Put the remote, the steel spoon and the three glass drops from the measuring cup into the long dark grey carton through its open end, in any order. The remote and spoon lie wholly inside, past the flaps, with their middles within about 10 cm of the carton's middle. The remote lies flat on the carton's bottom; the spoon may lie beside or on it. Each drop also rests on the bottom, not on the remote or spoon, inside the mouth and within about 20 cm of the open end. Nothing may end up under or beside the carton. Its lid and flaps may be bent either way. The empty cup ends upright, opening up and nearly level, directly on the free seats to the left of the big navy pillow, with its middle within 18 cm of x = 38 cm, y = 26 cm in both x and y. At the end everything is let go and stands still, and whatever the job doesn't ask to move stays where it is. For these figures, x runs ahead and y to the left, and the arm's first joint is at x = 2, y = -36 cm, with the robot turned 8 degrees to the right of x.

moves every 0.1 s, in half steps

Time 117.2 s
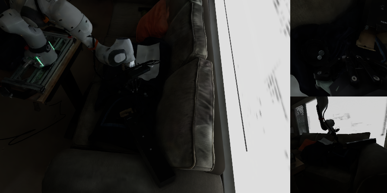C557 R486773437516589457423484438008e389638466

R531540564541488510500
R517534542532488505500
R515530537531486496500
R515526537529486491500
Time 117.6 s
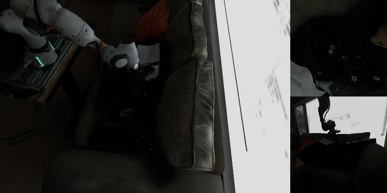C557 R491778443517595473427494432008e389644460

R514520541527486488500
R505514534520490492500
R504510533517490493500
R504508533516490495500
